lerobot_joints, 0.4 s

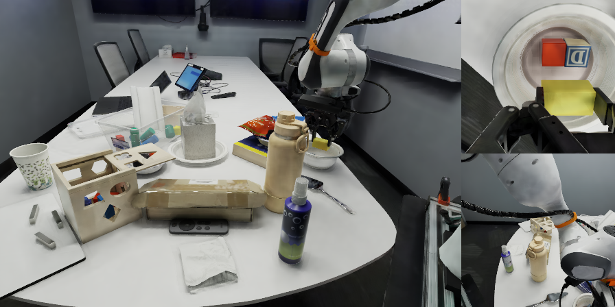R joints 1 25 -36 -132 23 154 43, 419 -336 81, 0 -8 -100, 100 -10 1, 55. Camera 189 568 450, 50 -75 -44, -82 -57 3
{"j1.pos": 0.6, "j2.pos": 24.9, "j3.pos": -35.6, "j4.pos": -131.9, "j5.pos": 22.6, "j6.pos": 154.0, "j7.pos": 43.0, "grip.pos": 62}

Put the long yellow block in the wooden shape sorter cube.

{"j1.pos": 8.8, "j2.pos": 9.0, "j3.pos": -41.5, "j4.pos": -135.1, "j5.pos": 5.0, "j6.pos": 144.9, "j7.pos": 40.8, "grip.pos": 16}
